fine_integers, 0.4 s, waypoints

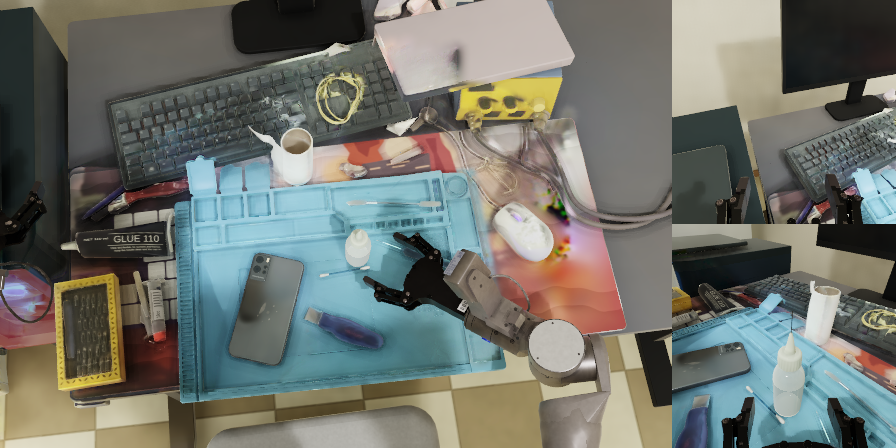R 371 -131 66, 63 72 -28, 75 -66 0, 69. L 471 328 236, 92 -28 -27, -29 -96 2, 70. Camera 91 -23 1058, 33 -4 -94, -13 -99 0
37055,-13065,6571,-19894,-9036,-14904,6902,47131,32793,23637,23394,-3319,17679,7020

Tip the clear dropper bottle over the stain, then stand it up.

39968,-9526,5030,-19847,-8995,-14958,5599,47131,32793,23637,23394,-3319,17679,7020
